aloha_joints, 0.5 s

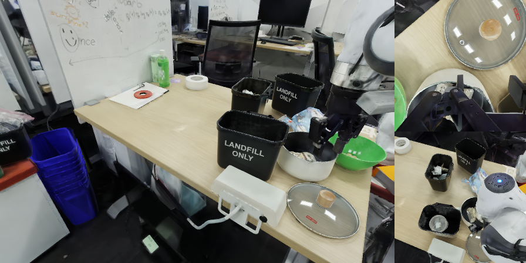R joints -9 -8 5 -156 7 144 13, 381 -23 144, -6 5 -100, 41 91 2, 59. Camera 262 501 468, 65 -53 -54, -63 -78 1
[-0.161, -0.141, 0.087, -2.727, 0.129, 2.518, 0.222, 0.67]

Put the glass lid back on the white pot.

[-0.060, -0.177, 0.157, -2.951, 0.127, 2.773, 0.149, 0.68]
